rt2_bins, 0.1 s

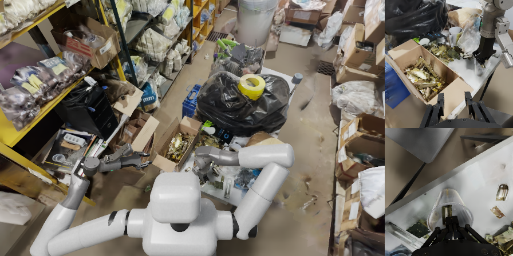R 272 -90 70, 0 0 -100, 77 64 0, 1. L 303 176 245, 36 -84 -40, -92 -39 0, 35. Camera -138 -31 1199, 55 0 -84, 2 -100 2

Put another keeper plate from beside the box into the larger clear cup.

0 128 128 127 128 128 128 255 128 128 128 128 128 128 128
